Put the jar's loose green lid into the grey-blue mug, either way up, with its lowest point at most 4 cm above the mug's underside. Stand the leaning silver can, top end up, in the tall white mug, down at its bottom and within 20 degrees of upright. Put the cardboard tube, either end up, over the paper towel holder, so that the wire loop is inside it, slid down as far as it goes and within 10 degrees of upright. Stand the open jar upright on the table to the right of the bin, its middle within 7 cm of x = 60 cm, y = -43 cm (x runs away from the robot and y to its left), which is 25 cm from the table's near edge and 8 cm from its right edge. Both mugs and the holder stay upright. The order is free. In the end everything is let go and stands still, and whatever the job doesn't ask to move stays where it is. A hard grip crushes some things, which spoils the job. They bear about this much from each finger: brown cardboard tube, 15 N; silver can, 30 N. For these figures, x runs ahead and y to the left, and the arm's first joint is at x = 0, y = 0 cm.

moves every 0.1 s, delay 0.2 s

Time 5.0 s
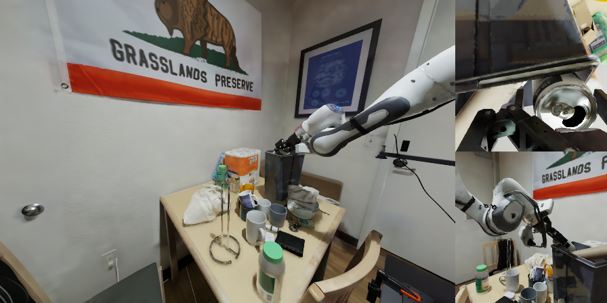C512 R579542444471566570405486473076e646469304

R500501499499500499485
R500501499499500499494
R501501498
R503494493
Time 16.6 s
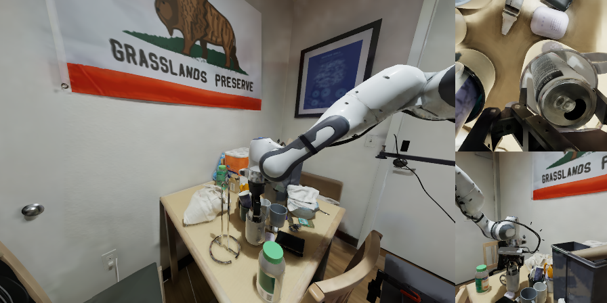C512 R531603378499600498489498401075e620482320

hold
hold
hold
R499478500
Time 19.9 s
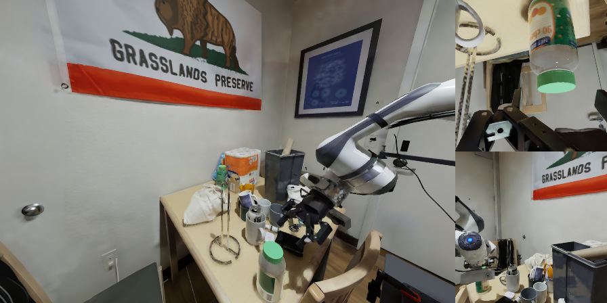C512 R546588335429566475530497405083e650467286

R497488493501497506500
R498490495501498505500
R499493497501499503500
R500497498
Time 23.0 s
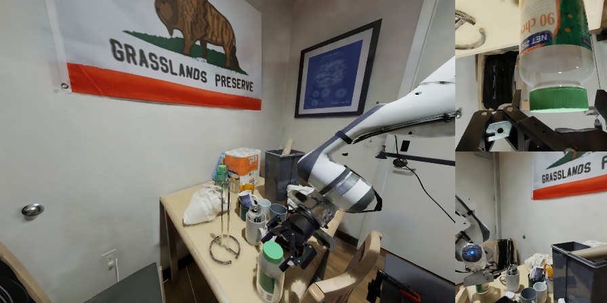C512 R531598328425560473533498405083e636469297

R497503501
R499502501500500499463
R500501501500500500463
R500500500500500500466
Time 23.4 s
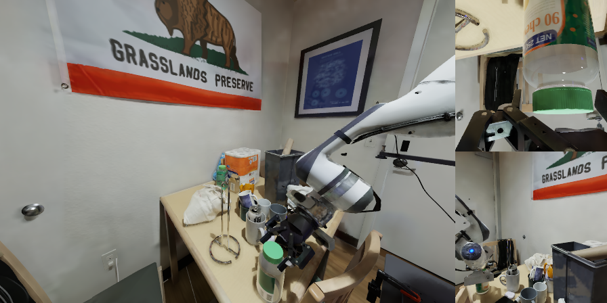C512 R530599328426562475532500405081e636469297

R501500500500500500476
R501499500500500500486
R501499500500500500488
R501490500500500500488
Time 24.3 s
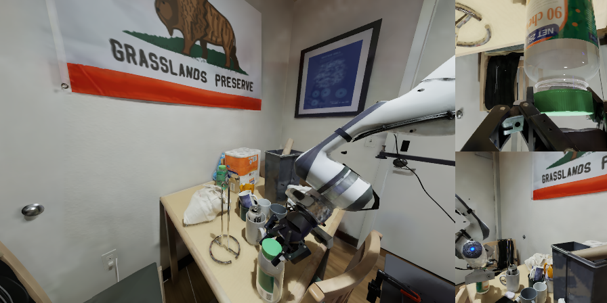C512 R529595329425562475533501406058e637469296

R507489495
R508496494498500498490
R509498494498500498490
R508498494498500498490
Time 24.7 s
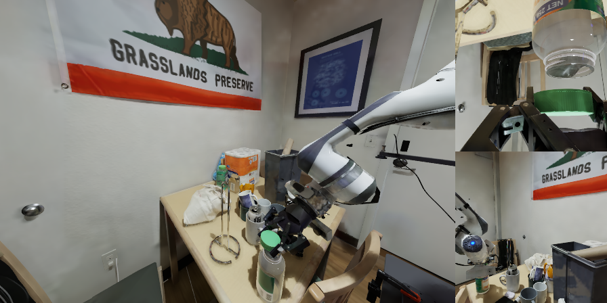C512 R528590330425561476532502405058e640468293

R507497494
R505496496
R503497497
R501498498
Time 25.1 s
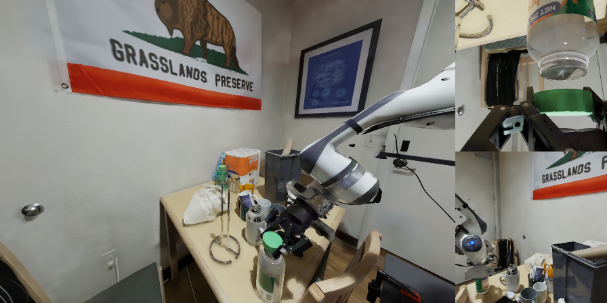C512 R530591329426562475532500405058e640468293

hold
hold
hold
hold
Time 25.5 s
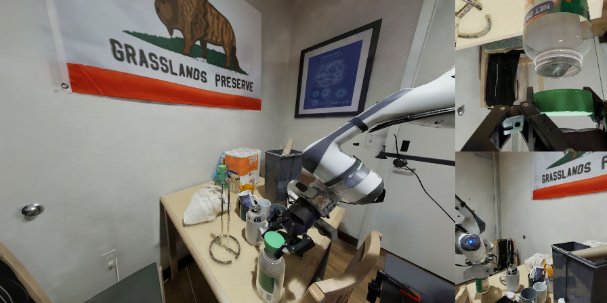C512 R531590328426562475532500405058e642468291

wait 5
R510503508501500493490
R521505516502501487490
R531507526504502481490
R537505533506504479490
R540503535507505478490
R542502534508505477490
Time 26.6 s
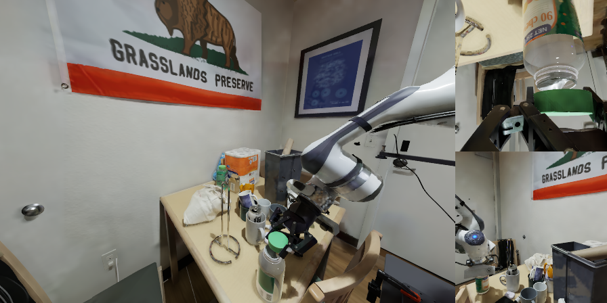C512 R536593331435572474534497406058e643467291

R544503532508505477490
R544503532508505477490
R543504531508505478490
R542505530508505478490
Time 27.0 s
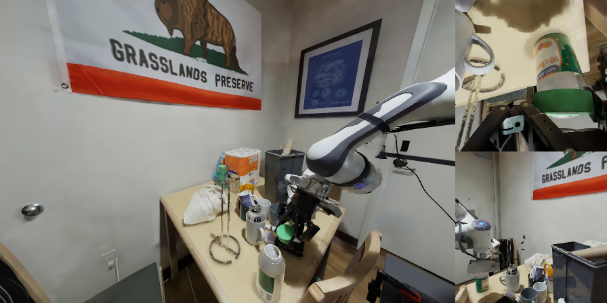C512 R550595342458589481531495405058e645467290

R542507528507505478490
R541508526506504478490
R540509526505504478490
R537509527505503478490
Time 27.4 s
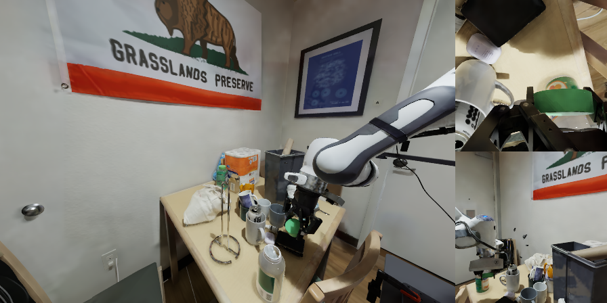C512 R563598351479597491526496404058e645467290

R534511528504503478490
R532514529504503478490
R530517529504504478490
R529519530504504479490
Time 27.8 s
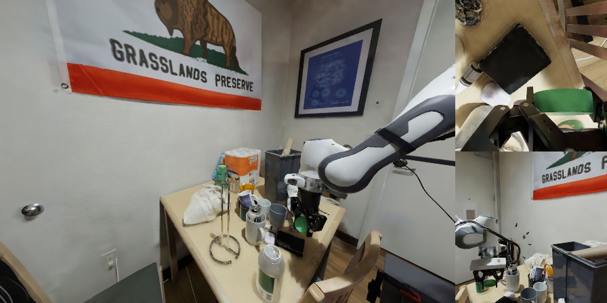C512 R576602358503600498523497403058e644467292

R527520529503503479490
R527521529503503479490
R526522529503503479490
R526523530504503479490
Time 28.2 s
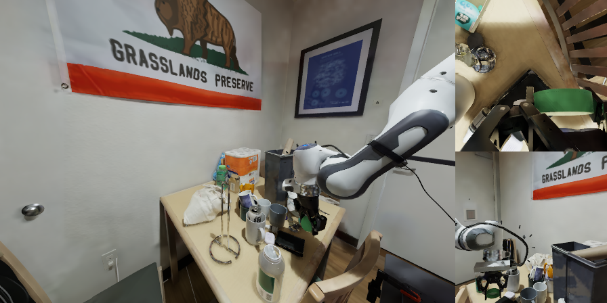C512 R588607366525597503520498402058e640469300

R527523530504504479490
R528524531504504479490
R526525530504503480490
R523525528503503481490
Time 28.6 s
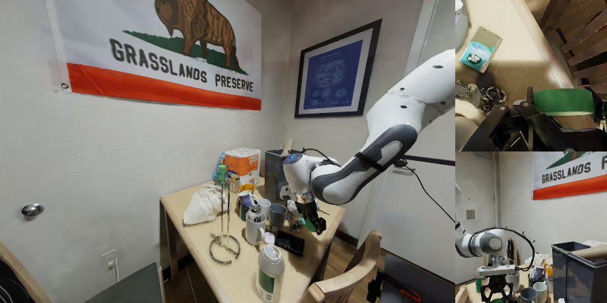C512 R599613374546589507518499402058e635473311

R513520520502502486490
R505522514501502490490
R500522510501501494490
R498518507501501496490
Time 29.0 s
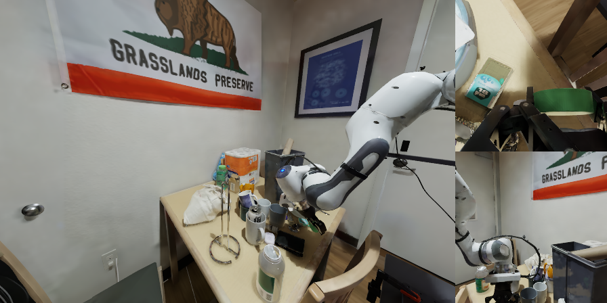C512 R606619380559580509515499401058e630478320

R497518505501501497490
R496517504
R495516503
R495514502
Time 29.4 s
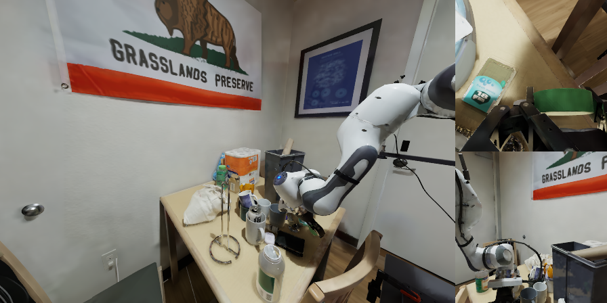C512 R607624381562578509515500401058e627481325

R494513502
R494513503
R494511503
R493512503
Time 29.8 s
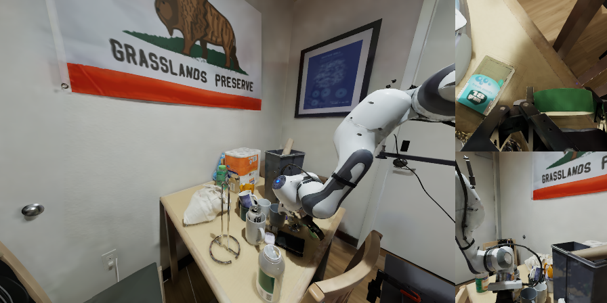C512 R608627381563577509514500401058e625483327

R493512503
R492510503
R492509503
R492507503
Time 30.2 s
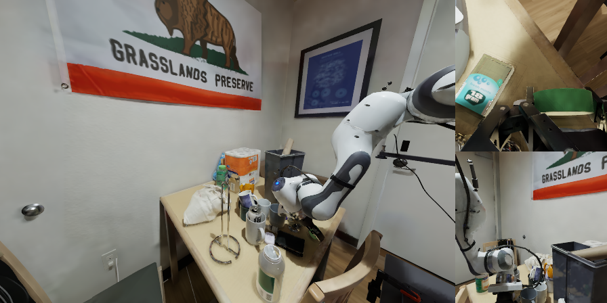C512 R608629381564577509514499401058e624484328

R493507503
R493506502
R492506502
R493505502500499502521
R495504501500500501521
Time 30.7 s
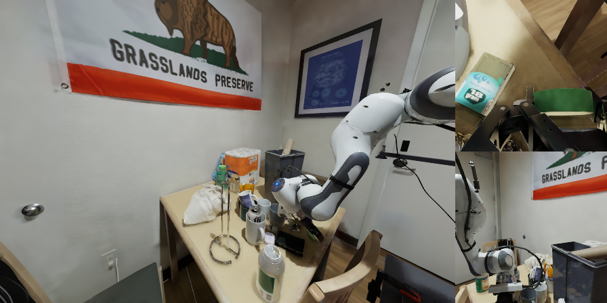C512 R607630381563577509514500401058e624485328

R498503501500500501520
R500501500500500500511
R500500500
hold
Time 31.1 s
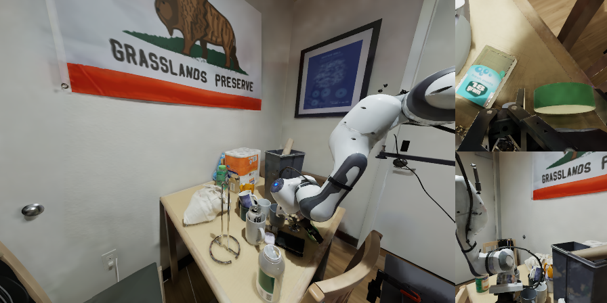C512 R606631382562578509515500401079e623485329

hold
R492479498500501500500
R484458497
R484452496502509503500
R487451493503515505500
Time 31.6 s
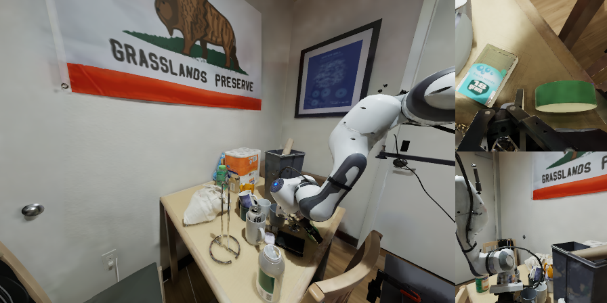C512 R604629383562578510514501401079e624484328

R496463492504520507500
R503475491505523508500
R508484491505525508500
R510489491505526509500
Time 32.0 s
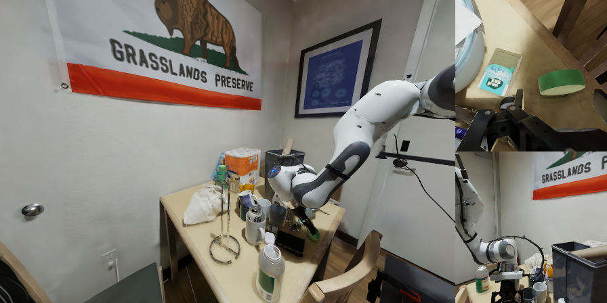C512 R598619383557582505498507400079e626480323

R509491491505526510500
R507492491506526511500
R507492491506526511500
R507491490507526511500
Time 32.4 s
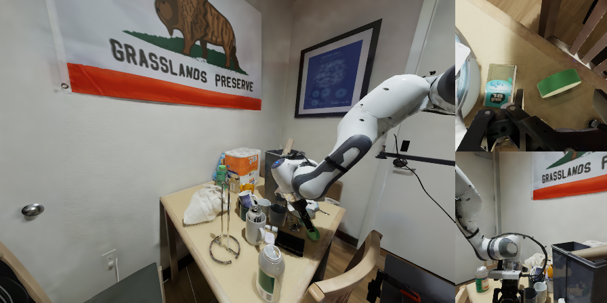C512 R600617383550587496472512405079e629478321

R506491490507526511500
R506491490507526511500
R506491490507526511500
R507491490507526511500
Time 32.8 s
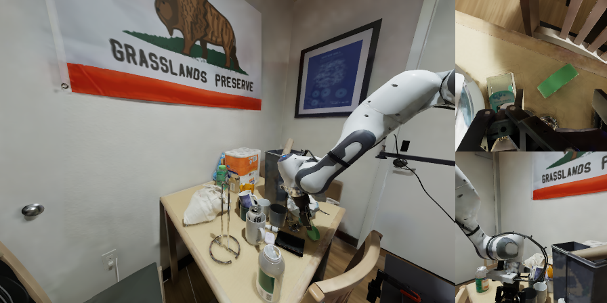C512 R600616383540591492450514414079e632477320

R507491490507525511500
R507491490507525511500
R506491490507525511500
R506490490507526511500
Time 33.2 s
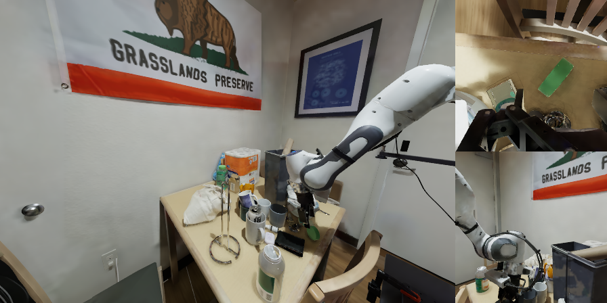C512 R600615383527596490427513433079e636474316

R507490490507526511500
R507490490507526511500
R507491490508526510500
R507491490508526510500
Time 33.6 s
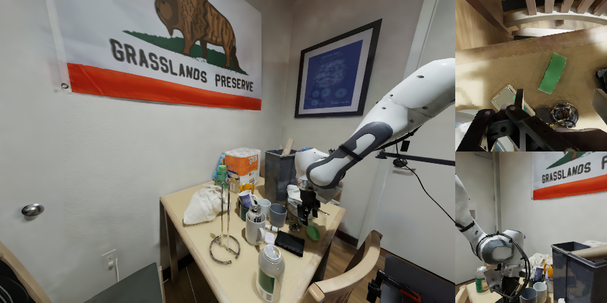C512 R600614383514599492411509455079e640472312

R507491490507524510500
R508491490506522509500
R508492490504516507500
R507493491502509504500
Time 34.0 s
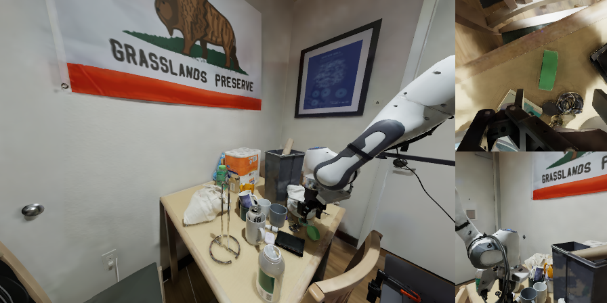C512 R600612383503600497403502478079e642470308

R506495491501505502500
R505496492501503501500
R505496493
R505497493
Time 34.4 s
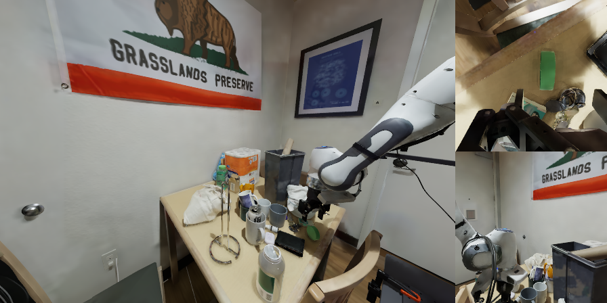C512 R600612383500600499401500485079e644469305

R504496493
R503497495
R501498497
hold
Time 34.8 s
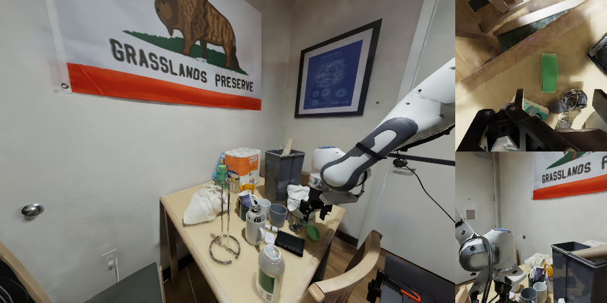C512 R602611381500600500401500486079e645469304

hold
hold
R499501501
hold
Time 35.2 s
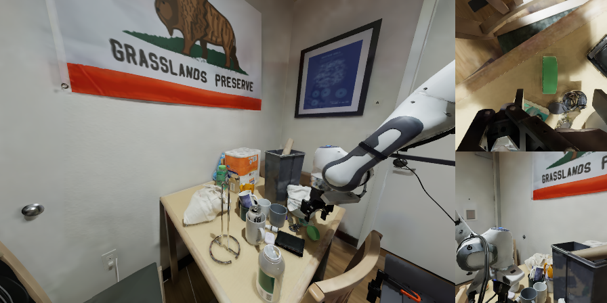C512 R602611380500600500401500486079e645469302

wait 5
R500514501499499500474
R501527500499499500474
R502536500499499500477
R502540499499499500487
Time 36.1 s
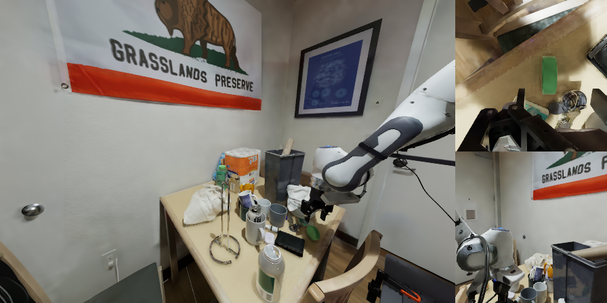C512 R602612380499600500401499486065e644469304

R503533500
R503525501
R503516502
R502511503
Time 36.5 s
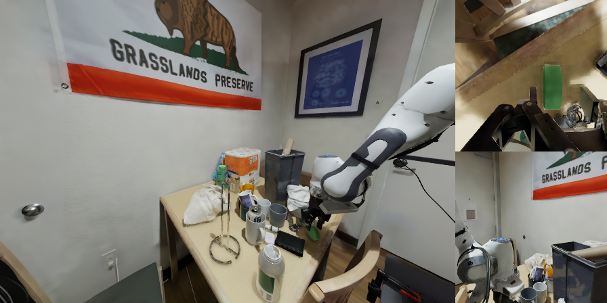C512 R602621380499600499401499487052e641471311

R502506503
R502504503
R503502503501498499460
R503502503501498499460
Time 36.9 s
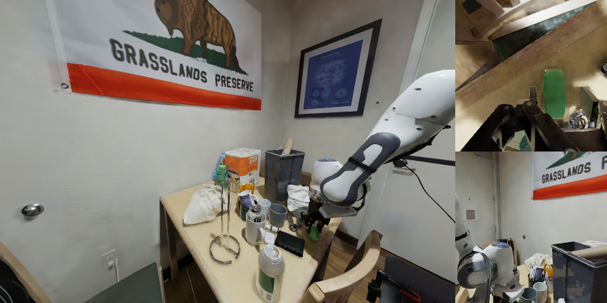C512 R602625379499600499401498487052e640472314

R503502503501498499460
R503502503500498499466
R503502502500499499476
R502501502500499499485
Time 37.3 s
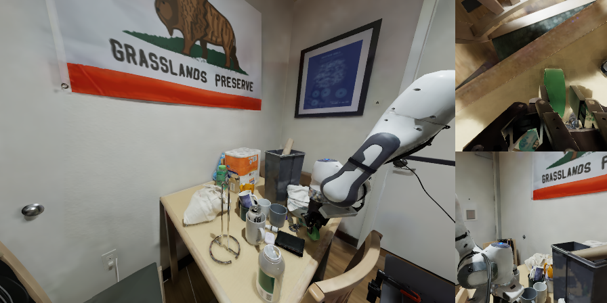C512 R602625380499600499401499486020e640472314

R500481503500499499487
R497461504500500499487
R490442507500500500487
R485428508
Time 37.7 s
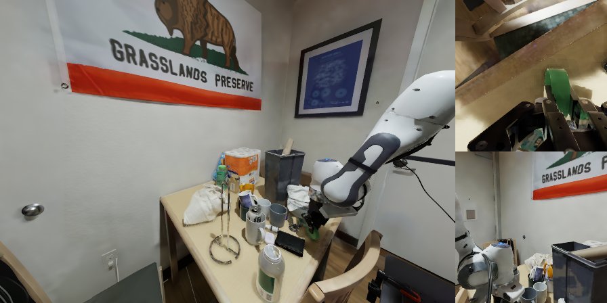C512 R602624381499600500401499485018e641472313

R479426508
R475431507498499500490
R470446508498497500490
R467459509498496501490
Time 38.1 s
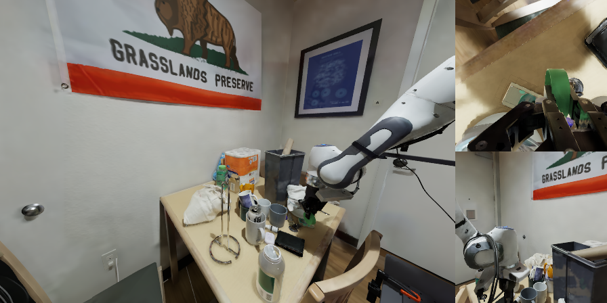C512 R598607386500600502401500484018e644469305

R464474512499494501490
R462485515499492501490
R460492517499490500490
R460497519499489500490
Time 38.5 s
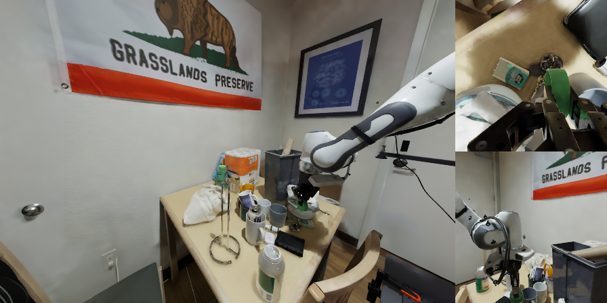C512 R590595392498600505402499480018e644469302

R469499514498491499490
R472499513498492499490
R476498511499492499490
R477496510499493499490
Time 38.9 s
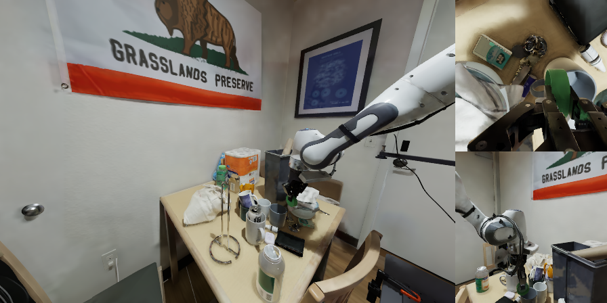C512 R580594398497600507404499471018e640470307

R479496507499494499490
R481496505498494499490
R483497503498495499490
R485497502498495499490
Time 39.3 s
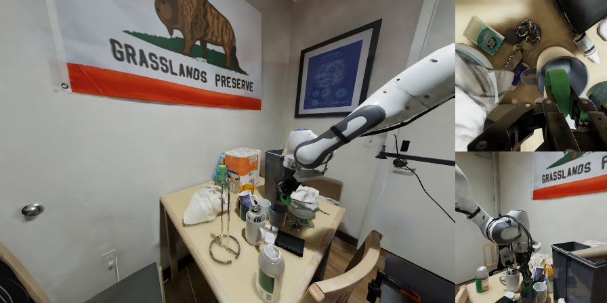C512 R575594402496600509406499466018e638472311

R487497501498496499490
R487497501498496499490
R487497500498496499490
R488497499498497499490
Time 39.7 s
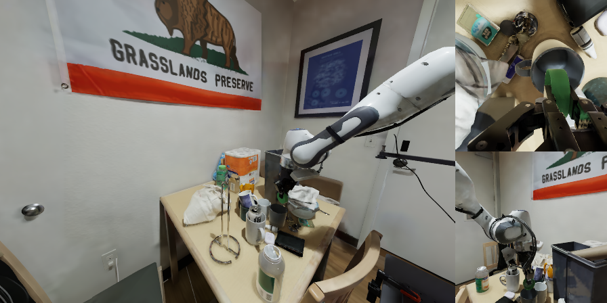C512 R572594404496599509407499463018e637473313

R491497497498497499490
R493497496497498499490
R495497495497498499490
R495497494497499499490
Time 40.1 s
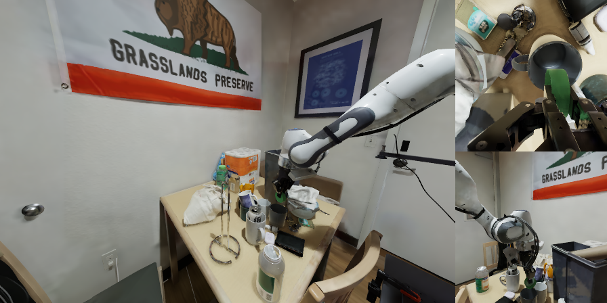C512 R570594405495599510408499461018e636473314

R495497494497499499490
R496497494
R496498496
R498499497
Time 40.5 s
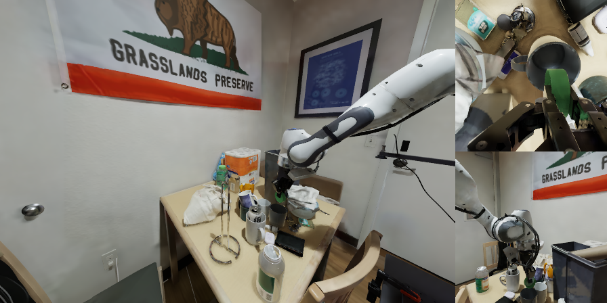C512 R570593405496600508408500460018e636473314

hold
hold
hold
hold
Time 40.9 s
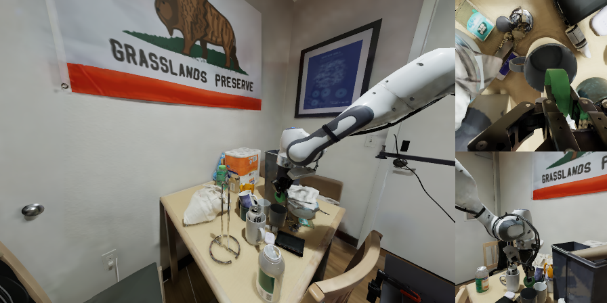C512 R569593404496600507408500460018e636473314

hold
hold
hold
R500508500
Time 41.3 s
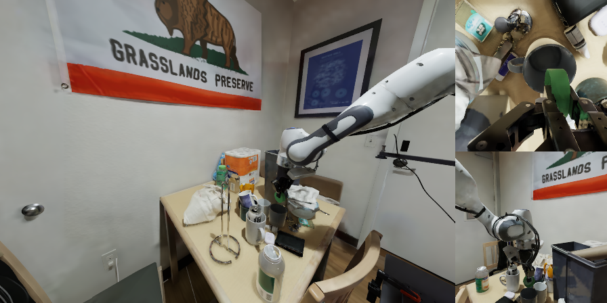C512 R569593404496600507408499460018e635474315

R499516500
R498522500
R497526501
R497526503
R497525504503500501490
R498524504503500501490
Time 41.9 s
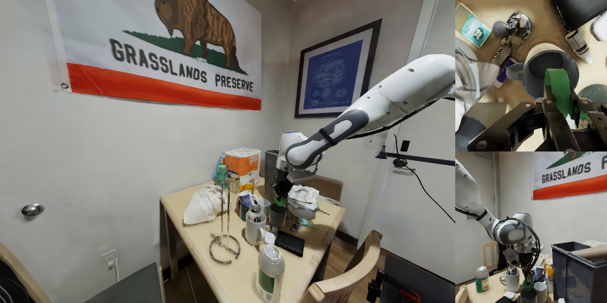C512 R569599403497600504408499460018e634475317

R499523503503500501490
R500526503504500501490
R500528503504500500490
R501522503504500500490
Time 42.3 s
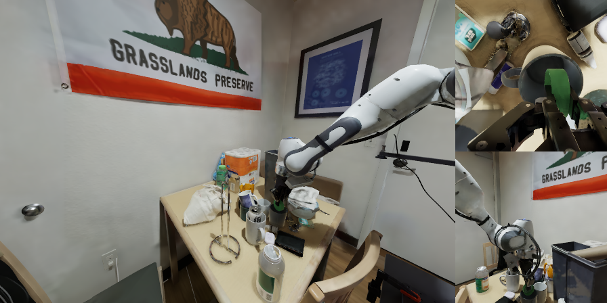C512 R568605403496600504408498460018e632477321

R502520503504500500490
R502518503504501500490
R502516503504501500490
R502514503504501500490
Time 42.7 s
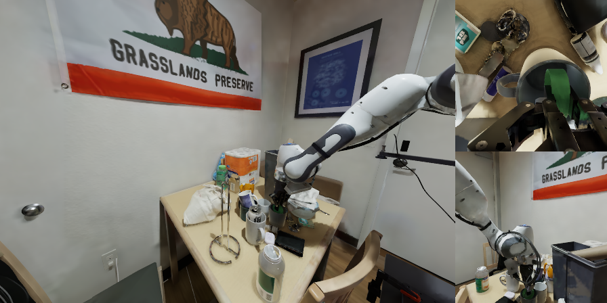C512 R568612403496600504409498459018e630480324

R502512502504501500490
R501511502504501500490
R501511502504501500490
R501511502504501500490
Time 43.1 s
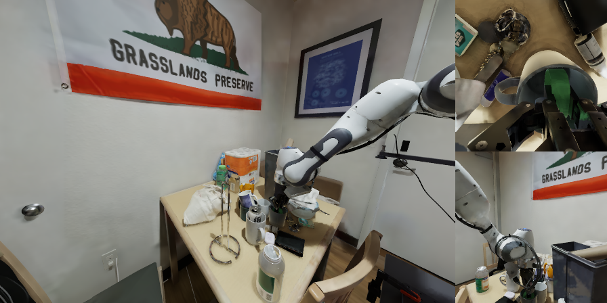C512 R568616403496600503409498459018e629481326

R502511503504501500490
R502508503504501500490
R502505503504501500490
R501502503504501500490
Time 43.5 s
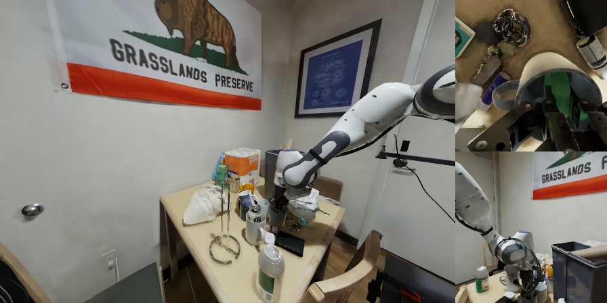C512 R568619403496600503409498459018e628482327

R501501503504501500490
R501501501504502500514
R501501499502502500514
R501500498501501500514
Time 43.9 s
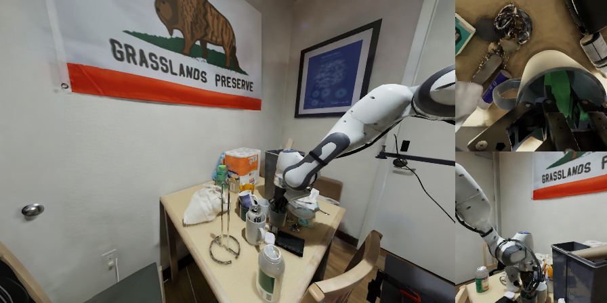C512 R568619404496600506409499459018e628482327

R501499498500501500505
R502498499
R502498500
R501498500
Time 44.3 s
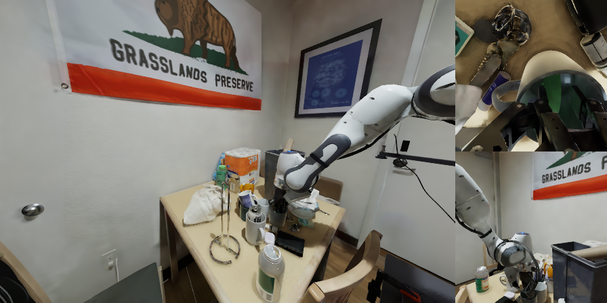C512 R568620404496600507408499460032e628482327

R501498499
R500498499
R500498499
R500498499
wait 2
R500479497
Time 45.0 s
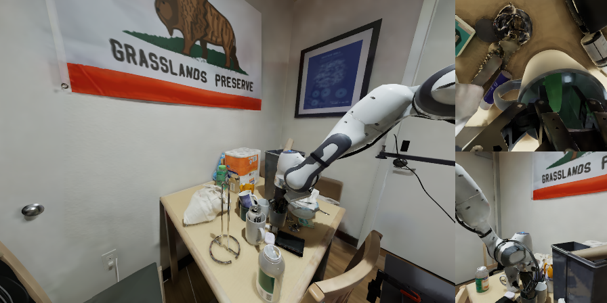C512 R568619404496600507408499460031e628482327

R500459496500499500500
R499440488500498500500
R498429477500496500500
R496438466500494501500
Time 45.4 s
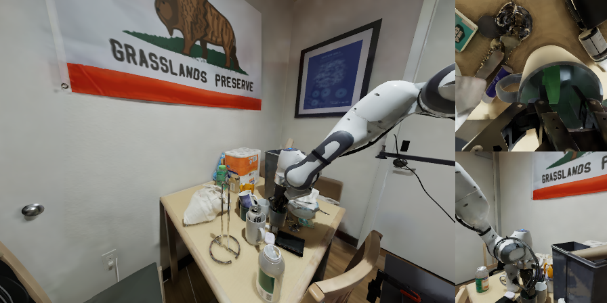C512 R568614405496600509408500460031e629480324

R496451458499493501500
R496468453499491501500
R496479451499490501500
R496483451499490502500
